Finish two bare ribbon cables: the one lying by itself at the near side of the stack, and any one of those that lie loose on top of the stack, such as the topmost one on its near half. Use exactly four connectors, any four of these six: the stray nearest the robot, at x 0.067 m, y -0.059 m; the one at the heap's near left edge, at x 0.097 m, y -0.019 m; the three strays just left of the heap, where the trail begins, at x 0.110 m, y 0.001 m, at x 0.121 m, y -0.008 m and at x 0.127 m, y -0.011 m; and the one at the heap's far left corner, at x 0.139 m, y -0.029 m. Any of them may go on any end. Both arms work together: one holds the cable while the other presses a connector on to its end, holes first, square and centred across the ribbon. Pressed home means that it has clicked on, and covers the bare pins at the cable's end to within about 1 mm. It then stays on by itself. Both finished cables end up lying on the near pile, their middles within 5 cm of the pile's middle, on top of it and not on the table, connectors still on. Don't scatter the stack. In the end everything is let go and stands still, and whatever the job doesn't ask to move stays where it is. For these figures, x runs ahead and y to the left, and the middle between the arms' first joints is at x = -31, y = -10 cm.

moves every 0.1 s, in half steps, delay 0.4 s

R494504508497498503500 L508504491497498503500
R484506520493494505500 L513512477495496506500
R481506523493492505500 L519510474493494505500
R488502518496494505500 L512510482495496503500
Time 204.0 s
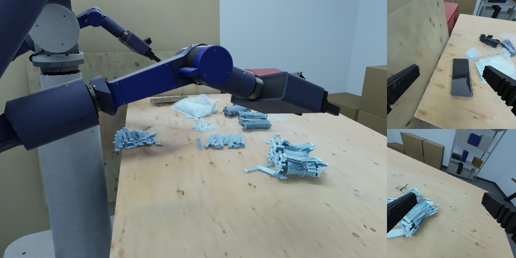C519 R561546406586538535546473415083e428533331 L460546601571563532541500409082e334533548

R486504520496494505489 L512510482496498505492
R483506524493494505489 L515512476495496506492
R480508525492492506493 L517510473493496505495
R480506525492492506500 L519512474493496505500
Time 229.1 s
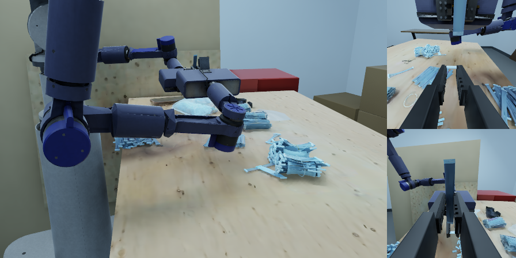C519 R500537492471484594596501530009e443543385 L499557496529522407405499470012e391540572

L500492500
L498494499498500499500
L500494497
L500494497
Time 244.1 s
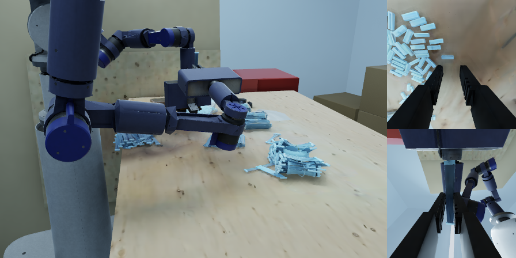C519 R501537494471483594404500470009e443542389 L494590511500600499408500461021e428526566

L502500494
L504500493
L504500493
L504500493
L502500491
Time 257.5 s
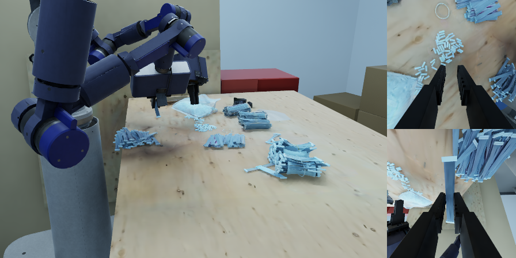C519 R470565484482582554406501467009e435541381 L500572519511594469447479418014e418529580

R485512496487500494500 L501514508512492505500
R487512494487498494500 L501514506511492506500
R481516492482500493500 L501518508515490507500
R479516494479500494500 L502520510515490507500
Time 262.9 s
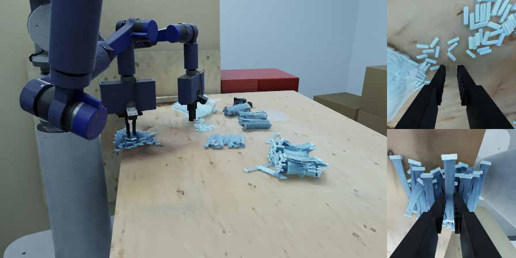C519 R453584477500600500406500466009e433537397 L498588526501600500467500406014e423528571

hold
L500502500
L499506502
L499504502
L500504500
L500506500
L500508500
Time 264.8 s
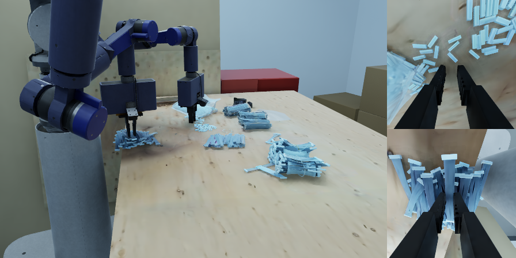C519 R453584477500600500406500466009e433537397 L497590526501600500466500406014e423528571

L516496490
R500498500500500500512 L508498494500500500508
R500498500500500500512 L500500500500500500508
R500498500500500500507
hold
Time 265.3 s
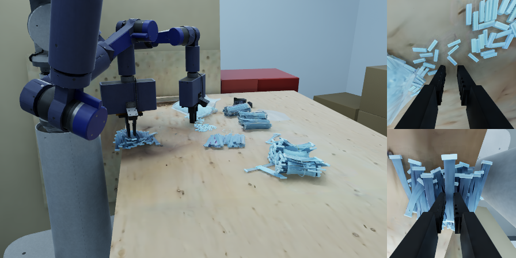C519 R453584477500600500406500466012e433537397 L499590525501600500467500406016e424528570

hold
hold
R500498500 L503500503500516500500
R500496500 L505500504500530500500
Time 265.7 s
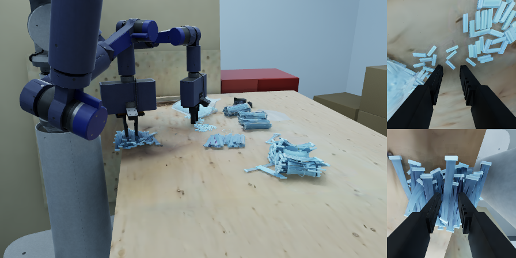C519 R453584477500600499406500466021e433537397 L499590525501600500466500406021e425527570

R502484501 L505500504500532500500
R504474501 L505500504500534500500
R516482500501504498500 L503500503500524500500
R526492500 L502500501500512500500
R528496500501504498500 L502500501500512500500
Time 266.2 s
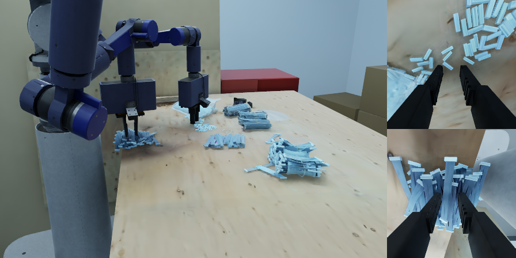C519 R453582476500600499406499466021e433537397 L499590525501600499451500413021e426526571

R529496503503506500500 L502500501500512500500
R530496501503506500500 L502500501500510500500
R528496500501504498500 L502500501501512498500
R518498500 L502500501501508498500
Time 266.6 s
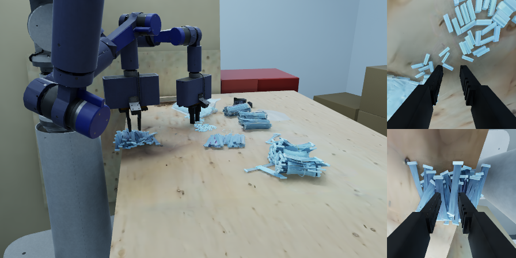C519 R458579477501600500405501468021e434537398 L500590525500600499439499421021e427525573

R520498501501504498493 L500500500500506500500
R526498500501506498493e497498503 L500500500500510500500
R528498500501506498500e499498504 L502500501500510500500
R528500500503506500500 L502500501500510500500
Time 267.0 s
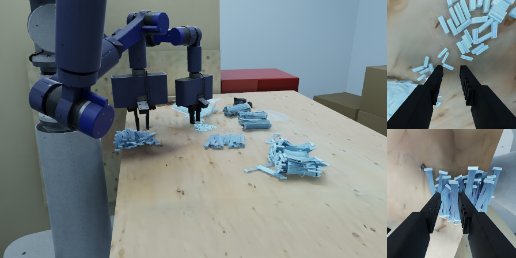C519 R463579477501600501404502472020e436537399 L500590525501600499433500426021e428525573

R529500503 L500500500500510500500
R530500501501504498500 L501500498500510500500
R528498500503506497500 L502500501500510500500
R526498500 L500500500500510500500
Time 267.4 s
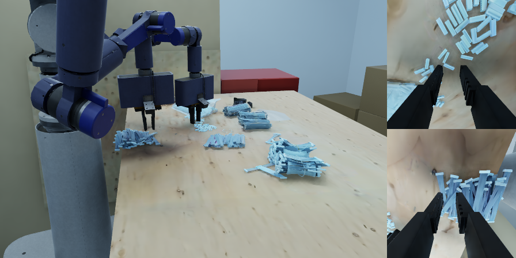C519 R469579477502600502403503476015e437537400 L500590525501600500428500431022e428524574

R527500502501504498500 L500500500500510500500
R530500501501506498500 L502500501500510500500
R528498500501506498500 L502500501500510500500
R528498500503506500500 L500500500500510500500
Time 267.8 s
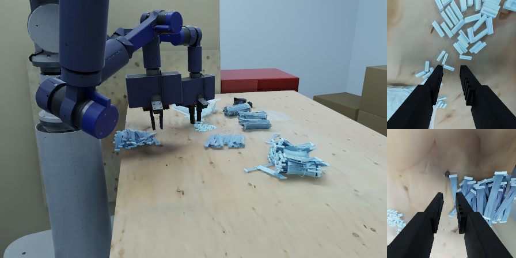C519 R475578477504600504402504479015e439537400 L500590525501600500423500437022e429524575

R530500501 L500500500500510500500
R527500502501504498500 L500500500500508500500
R527498502501506498500e498498509 L500500500500508500500
R528498500501506498500e498496509 L502500501500510500500
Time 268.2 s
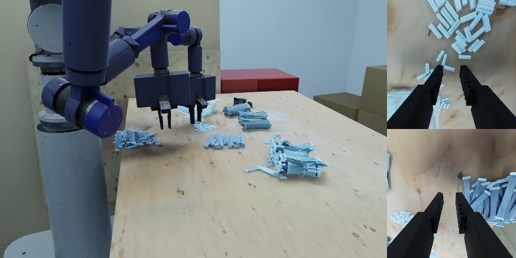C519 R480578477504600505402505483015e441537401 L500590524501600499419500442022e429523575

R528498500501506498500 L502500501500512500500
R528500500501504498500 L500500503500510500500
R529500503503504500500 L500500500500510500500e497504497
R530498501503506500500 L500500500500510500500e498504496
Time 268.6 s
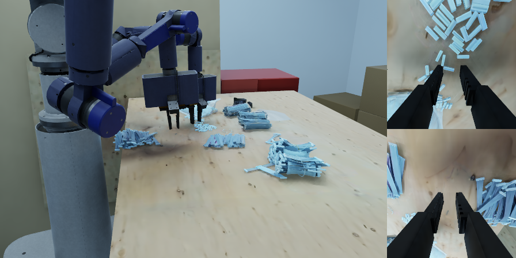C519 R487578477506600506401506487015e443537402 L501590524501600499414500449022e430523576

R526498500 L499502502500508500500
R526500500501504498500
R528500500503504497500
R530498501503506497500
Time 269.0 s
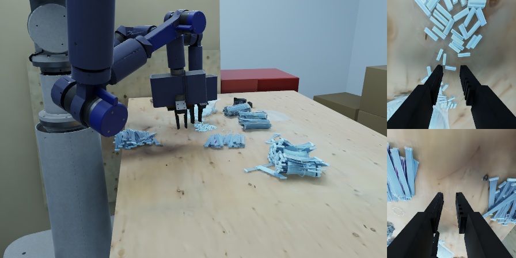C519 R493578477506600507401507490015e445537404 L501589525501600500411501455022e430522576

R528498500
R528500500501504498500
R530500501503506500500
R527500502e503496513
